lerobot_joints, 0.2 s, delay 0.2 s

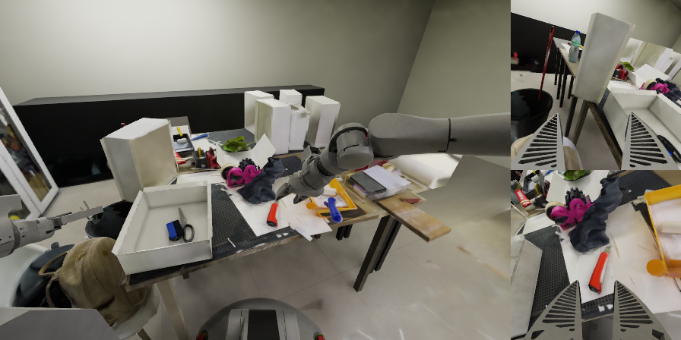R joints 9 -59 -107 -115 137 -18 -43, 343 -84 142, 49 29 -82, 11 -96 -27, 59. L joints 112 43 -45 -93 -48 36 -38, 262 574 142, 90 -18 -40, -7 -96 28, 113. Base. Camera -235 22 590, 87 1 -50, 1 -100 0
{"right_j1.pos": 8.6, "right_j2.pos": -58.5, "right_j3.pos": -106.9, "right_j4.pos": -115.2, "right_j5.pos": 136.9, "right_j6.pos": -17.6, "right_j7.pos": -43.4, "right_grip.pos": 49, "left_j1.pos": 111.6, "left_j2.pos": 42.6, "left_j3.pos": -44.5, "left_j4.pos": -92.7, "left_j5.pos": -47.6, "left_j6.pos": 36.4, "left_j7.pos": -37.6, "left_grip.pos": 94, "forward.pos": 0.0, "left.pos": 0.0, "turn_left.pos": 0.0}

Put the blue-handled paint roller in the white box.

{"right_j1.pos": 9.7, "right_j2.pos": -64.0, "right_j3.pos": -107.3, "right_j4.pos": -114.2, "right_j5.pos": 137.3, "right_j6.pos": -21.0, "right_j7.pos": -41.6, "right_grip.pos": 50, "left_j1.pos": 111.6, "left_j2.pos": 42.6, "left_j3.pos": -44.6, "left_j4.pos": -92.7, "left_j5.pos": -47.6, "left_j6.pos": 36.4, "left_j7.pos": -37.6, "left_grip.pos": 95, "forward.pos": 0.0, "left.pos": -0.1, "turn_left.pos": 0.0}
